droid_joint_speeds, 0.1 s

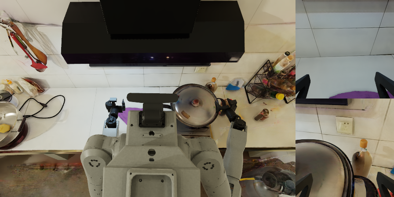R joints 31 -23 -33 111 -27 -14 35, 444 -492 335, 94 26 -23, 27 -96 -1, 90. L joints -30 4 4 -127 5 25 1, 453 254 302, 95 -1 -32, -1 -100 0, 89. Camera -155 4 1459, 48 2 -88, 3 -100 -1

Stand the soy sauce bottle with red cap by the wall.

[-0.05, -0.12, -0.10, -0.32, -0.05, 0.13, 0.14, 0.01, 0.00, 0.00, 0.00, 0.00, 0.00, 0.00, 0.00, 0.01]
